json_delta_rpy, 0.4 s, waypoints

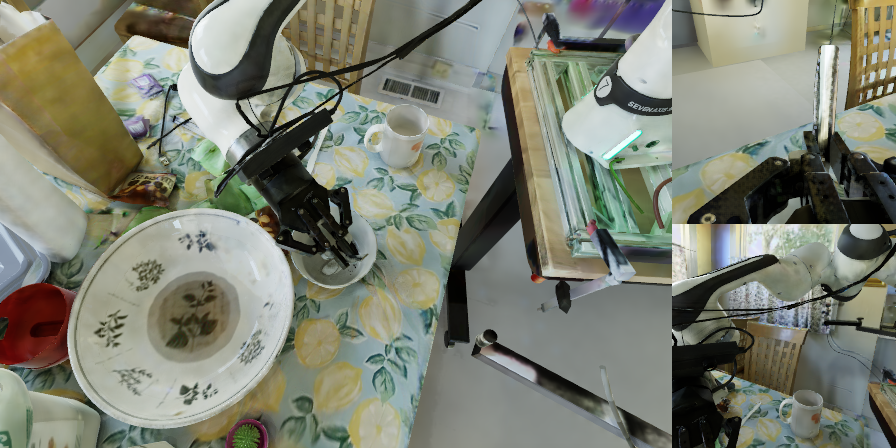R 491 343 137, -69 66 -29, 69 72 0, 15. Camera 498 535 621, 2 -45 -89, -100 -7 1

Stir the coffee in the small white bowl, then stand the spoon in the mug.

{"arm": {"position": {"x": -24.3, "y": -9.7, "z": 1.3}, "rotation": {"roll": 1.8, "pitch": 1.8, "yaw": -0.4}, "grip": 0.00}}
